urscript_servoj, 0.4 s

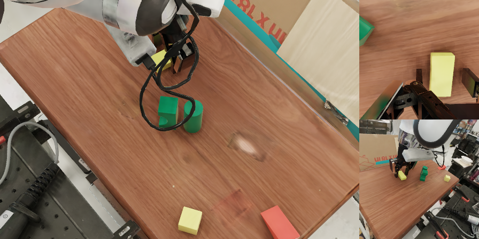R joints -12 39 20 -114 -27 150 34, 593 95 14, 0 0 -100, 11 99 0, 58. Camera 290 -321 812, 27 34 -90, 78 -62 0
servoj([-0.2170, 0.6822, 0.3525, -1.9832, -0.4767, 2.6117, 0.5895])
rq_move(86)

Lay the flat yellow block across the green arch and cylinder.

servoj([-0.2168, 0.6822, 0.3525, -1.9827, -0.4786, 2.6117, 0.5950])
rq_move(98)
